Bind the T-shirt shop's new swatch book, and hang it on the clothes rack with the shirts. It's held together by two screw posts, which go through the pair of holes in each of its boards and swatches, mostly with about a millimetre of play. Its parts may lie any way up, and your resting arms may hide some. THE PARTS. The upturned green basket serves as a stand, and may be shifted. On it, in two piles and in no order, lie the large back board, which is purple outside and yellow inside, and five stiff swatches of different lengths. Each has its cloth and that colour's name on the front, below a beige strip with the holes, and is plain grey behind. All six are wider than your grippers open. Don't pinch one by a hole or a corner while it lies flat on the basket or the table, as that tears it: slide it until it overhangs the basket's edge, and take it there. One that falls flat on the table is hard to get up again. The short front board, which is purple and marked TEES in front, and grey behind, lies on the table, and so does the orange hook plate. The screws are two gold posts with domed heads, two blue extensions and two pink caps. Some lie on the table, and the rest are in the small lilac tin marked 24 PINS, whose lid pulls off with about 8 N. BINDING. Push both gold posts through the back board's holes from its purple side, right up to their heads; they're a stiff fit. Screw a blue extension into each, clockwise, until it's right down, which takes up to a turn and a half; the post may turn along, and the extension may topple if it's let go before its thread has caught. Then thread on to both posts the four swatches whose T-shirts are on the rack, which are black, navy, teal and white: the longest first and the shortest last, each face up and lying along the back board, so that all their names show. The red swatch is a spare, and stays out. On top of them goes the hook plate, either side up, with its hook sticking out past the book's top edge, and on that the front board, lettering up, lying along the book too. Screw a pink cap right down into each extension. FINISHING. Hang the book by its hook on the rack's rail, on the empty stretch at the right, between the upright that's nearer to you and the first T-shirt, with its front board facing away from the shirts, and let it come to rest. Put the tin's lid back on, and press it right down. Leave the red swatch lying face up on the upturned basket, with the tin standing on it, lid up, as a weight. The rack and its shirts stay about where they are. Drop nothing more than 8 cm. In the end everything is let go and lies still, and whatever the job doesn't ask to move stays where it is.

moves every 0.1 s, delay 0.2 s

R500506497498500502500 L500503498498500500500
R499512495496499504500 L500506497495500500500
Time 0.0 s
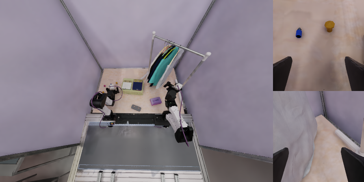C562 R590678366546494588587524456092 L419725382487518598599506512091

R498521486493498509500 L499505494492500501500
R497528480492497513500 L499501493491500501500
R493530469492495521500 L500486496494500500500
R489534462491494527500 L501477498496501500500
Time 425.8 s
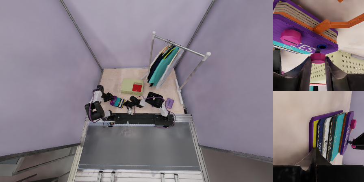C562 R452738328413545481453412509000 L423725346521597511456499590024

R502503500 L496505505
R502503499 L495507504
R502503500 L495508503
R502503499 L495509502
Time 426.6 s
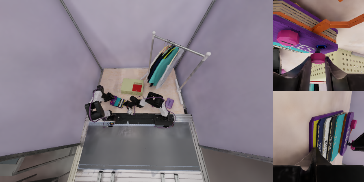C562 R452738328413545481453412509000 L424725347524596513458498591024

R502503500 L493509490493567503490
R502504499 L490508491495577504490
R502503500 L489509493497584506490
R502503499 L488509495498588506490
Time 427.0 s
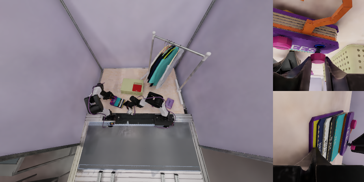C562 R452738328413545481453412509000 L424726347530596499498502600023

R502503500 L488509497498589506490
R502504499 L488510500498588505490
R502503500 L489511501498583505490
R502504499 L491511502497577504490
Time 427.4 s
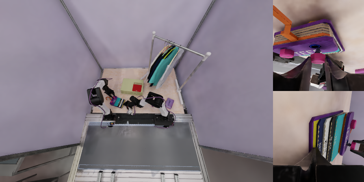C562 R452738328413545481453412509000 L424726348518596479571502570023

R502503500 L491511502497561504490
R502503499 L491512503497547503490
R502503500 L491512503498528502490
R502503499 L491512504498516501490
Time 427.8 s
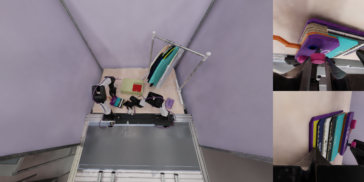C562 R452738328413545481453412509000 L425726348497596473600505507023

R502503500 L491512504499509502490
R502503500 L491512504499506502490
R502503500 L492512504499504503490
R502503499 L492512504499504503490
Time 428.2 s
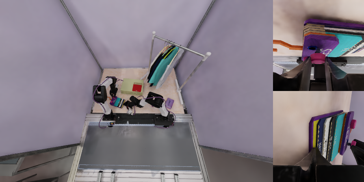C562 R452738328413545481453412509000 L425726348494596473600504491024

R502503499 L492512504499503503490
R502503499 L492512504499503503490
R502503499 L492512504500503503490
R502503499 L492512504500503503490
R502503500 L492512504499503503490
R502503500 L491512504499503503490
R502503499 L492512504499503503490
R501503499 L493509502499503503490
R502503499 L495505500498503503490
R502503500 L496502499498503503490
R502503500 L498499498498503503490
R502503499 L498497500499497503490
R502503499 L498495501500491502490
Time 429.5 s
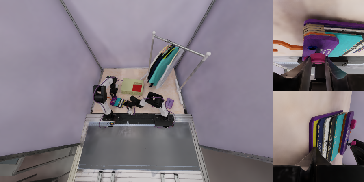C562 R452738328413545481453412509000 L425726348493596473599504490024

R502503499 L496495505502471501490
R502503500 L495495508503452500490
R502503500 L493496512506434499490
R502503500 L494497516508425498490
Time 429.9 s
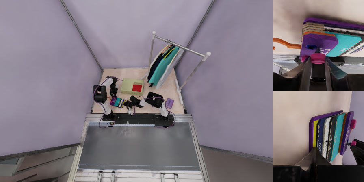C562 R452738328413545481453412509000 L425726347495596472600505501024

R501503499 L494498516510421499490
R501503499 L493497516511418501490
R502503499 L493497514510418502490
R502503499 L492496513509418502490
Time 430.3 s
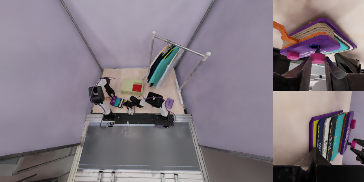C562 R452738328413545481453412510000 L424726347517596477575503567024

R502503499 L494497510507426501490
R502503499 L496497508506433500490
R502503500 L497496510506450499490
R502503500 L497496510505463499490
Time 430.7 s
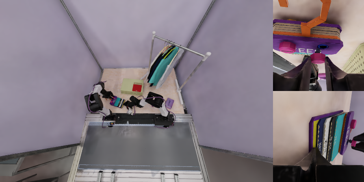C562 R452738328413545481453412510000 L423725345523597496509502600024

R502503500 L496496512504477499490
R502503499 L495498511504486500490
R502503499 L495498509504492500490
R502503499 L496498507504495500490
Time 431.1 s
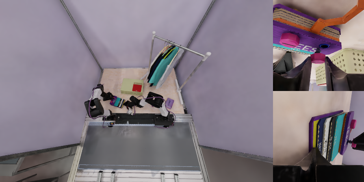C562 R452738328413545481453412510000 L423725346523597506475500597024

R502503499 L496497506504497500490
R502503499 L495497506504498501490
R502503499 L496497505503498501490
R502503500 L498498503
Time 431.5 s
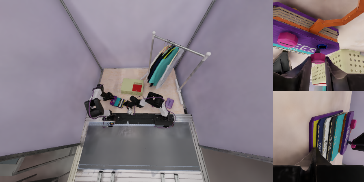C562 R452738328413545481453412510000 L423725346523597507471500596024

R502503500 L499499502
R502503500
R502503499
R502503499
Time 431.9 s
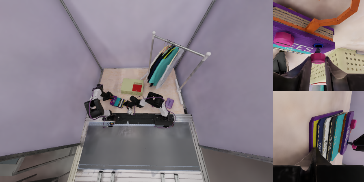C562 R452738328413545481453412510000 L422725348522597510469498595024

R501503499
R502503499 L499500500
R502503499 L498500500
R502503499 L498500500
R502503499 L498500500
R502503499 L498501500
R502503500 L499502501
R502503500 L499502501
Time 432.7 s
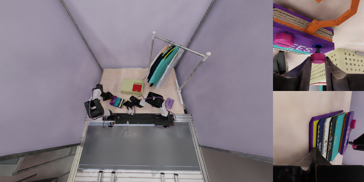C562 R452738328413545481453412509000 L422725348522597510468498595024

R502503500 L500503501
R502503499 L500504500
R501503499 L500504500
R502503499 L500505499
R502503500 L500506499
R502503500 L500507499500502500490
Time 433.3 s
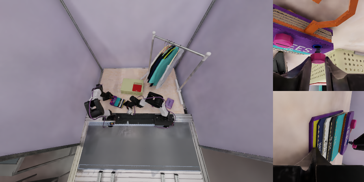C562 R452738328413545481453412509000 L421725348522597510468497595024

R502503499 L501507498
R501503499 L501508498
R502503499 L501507499
R502503500 L501507498
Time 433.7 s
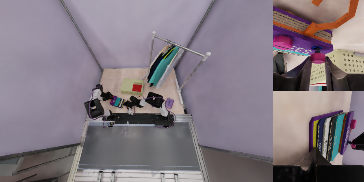C562 R452738328413545481453412509000 L421726348522597511468497595024

R502503500 L501508497
R502503500 L501507497
R502503499 L501505498
R502503499 L500505498498502500490
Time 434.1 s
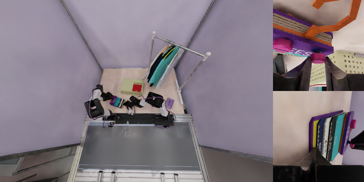C562 R452738328413545481453412509000 L421726348522597511468496595024

R502503499 L500505498498502500490
R502503499 L501505498498502500490
R502503499 L500505498
R502503499 L500504497
R502503499 L500504497
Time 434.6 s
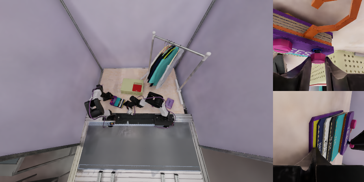C562 R452738328413545481453412509000 L422727348523597512468496595024

R502503500 L499504497
R502503500 L499504497
R502503500 L498503497
R501503499 L498503497
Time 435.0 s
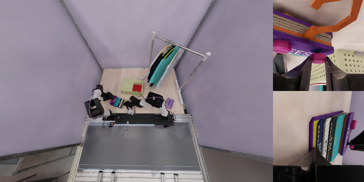C562 R452738328413545481453412509000 L422727348524596512469496595024

R502503499 L498503497
R502503499 L499504495497505501490
R502503499 L499504492496509502490
R502503499 L499503489494528502490
R502503499 L498503484492545502490
R502503500 L497503486491561503490
R502503499 L495503487492571504490
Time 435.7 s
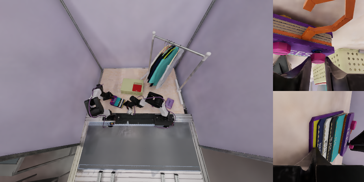C562 R452738328413545481453412510000 L422727349526596509482496598023

R502503499 L495499492495578504490
R502503499 L493498496498582505490
R502503500 L493499499499582504490
R502503500 L493500501499582504490
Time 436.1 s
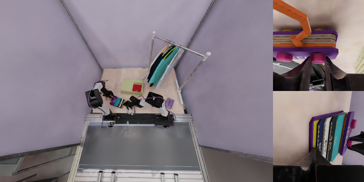C562 R452738328413545481453412510000 L422728348523596486544503590023

R502503500 L495501503498576503490
R502503499 L496501504498572502490
R502503499 L497502504498556502490
R502503499 L497502504498543501490
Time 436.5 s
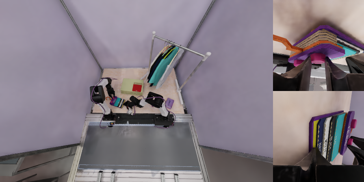C562 R452738328413545481453412510000 L422728348504596473594505533024

R502503500 L497502503499525501490
R502503500 L497502503499514501490
R502503500 L497502503500507501490
R502503499 L497502503500505502490
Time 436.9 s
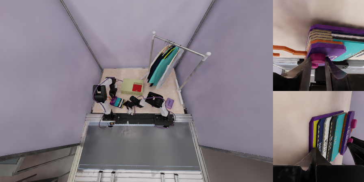C562 R452738328413545481453412509000 L422728348493596472600505493024

R502503499 L497502503500503502490
R502503499 L497502503500503502490
R502503499 L497502503500502502490
R502503499 L497502503500502502490
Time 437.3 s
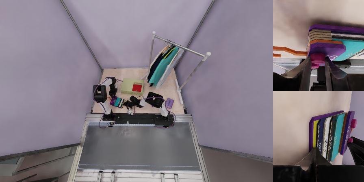C562 R452738328413545481453412509000 L422728348493596472599504490024

R502503499 L497502503500502502490
R502503500 L498502503500502502490
R502503500 L498502503500503502490
R502503500 L498502503500502502490
R502503499 L497502503500502502490
R502503499 L499500501500502502517
R502503499 L500499500500502502517
R502503500 L500500504504496502515
R502503500 L501500507509491502500
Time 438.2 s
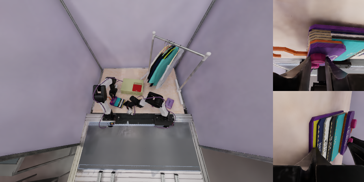C562 R452738328413545481453412509000 L422729348493596472599504489031

R502503500 L501499511517476503500
R502503499 L501498515525463504500
R502503499 L500496510528446505500
R502503499 L498495507528435505500
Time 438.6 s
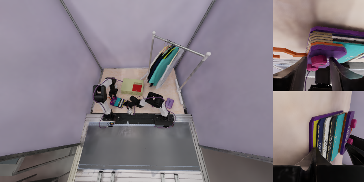C562 R452738328413545481453412509000 L422729348493597476600507498039

R502503499 L498495507524426505500
R502503499 L497495509519420504500
R502503500 L498496510514420503500
R502503500 L497496507511422502500
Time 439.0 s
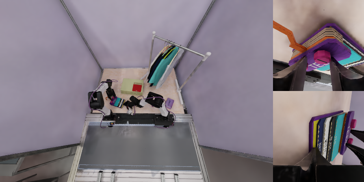C562 R452738328413545481453412509000 L421729345496600493584507554039

R502503500 L496496506509434502500
R502503499 L495496506508446502500
R502503499 L494496505505464503500
R502503499 L495496505504477503500
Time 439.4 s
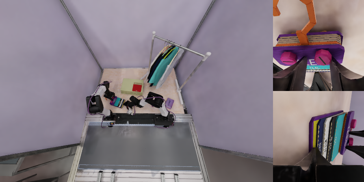C562 R452738328413545481453412510000 L422729345497600498533503595039

R502503499 L495496504503486503500
R502503499 L494496503503491503500
R502503499 L494496502503494503500
R502503499 L494496502503495503500
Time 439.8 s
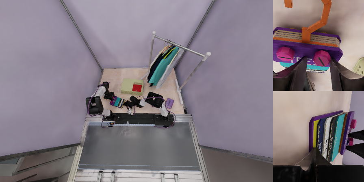C562 R452738328413545481453412510000 L422729346497600498512502599039

R502503499 L495496502502496503500
R502503499 L497497502502498502500
R502503499 L499497501
R502503500 L500498501
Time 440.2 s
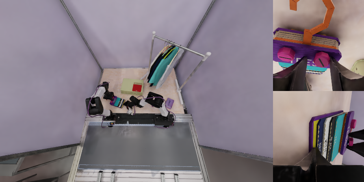C562 R452738328413545481453412510000 L421729346495600500507501600039

R502503500
R502503500
R502503499
R501503499
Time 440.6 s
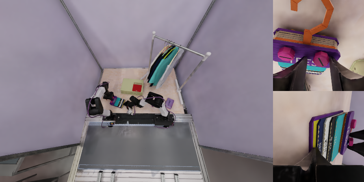C562 R452738328413545481453412510000 L420728346494600501506500600039

R502503499 L502500501500497496500
R502503499 L503500501500492493500
R502503499 L504500501500487489500
R502503499 L505500501500483486500
R502503499 L507500501500481484500
R502503500 L508500501501481483500
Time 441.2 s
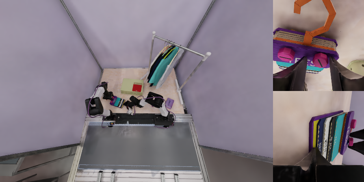C562 R452738328413545481453412510000 L419728347498600501498499600039

R502503499 L509500502501481483500
R502503499 L508500502501481483500
R502503499 L508499502501483485500
R502503499 L507499502501485486500
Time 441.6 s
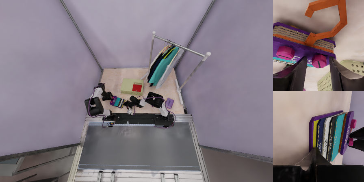C562 R452738328413545481453412510000 L419728347510599502479500598039

R502503500 L508499502501490490500
R502503499 L508498502501494492500
R502503499 L508498502501497495469
R502503499 L507498502501498496469
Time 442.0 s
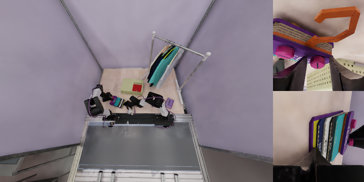C562 R452738328413545481453412510000 L418729347518598504466502594039

R502503500 L506498501500499496479
R502503500 L506498502501499496486
R502503499 L506498501501499496486
R502503499 L505498501501500497486
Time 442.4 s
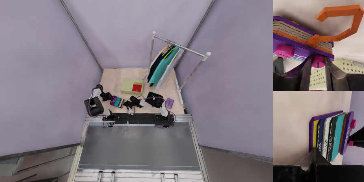C562 R452738328413545481453412510000 L419729347519598505464502593023

R502503499 L504499501500499500490
R502503499 L502499500499499504490
R502503499 L502499499498500508490
R502503499 L501499499497501513490
